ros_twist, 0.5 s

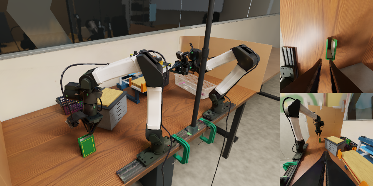R 235 -70 280, 17 99 0, 99 -17 0, 0. L 201 474 133, -2 17 -99, 100 10 -1, 21. Camera -414 679 646, 69 -55 -47, -62 -78 -1

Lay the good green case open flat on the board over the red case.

right_twist: {linear: {x: 0.000, y: 0.000, z: 0.000}, angular: {x: 0.00, y: 0.00, z: 0.00}}
right_gripper: {position: 0.000}
left_twist: {linear: {x: 0.011, y: 0.021, z: -0.027}, angular: {x: 0.04, y: -0.05, z: -0.09}}
left_gripper: {position: 0.020}
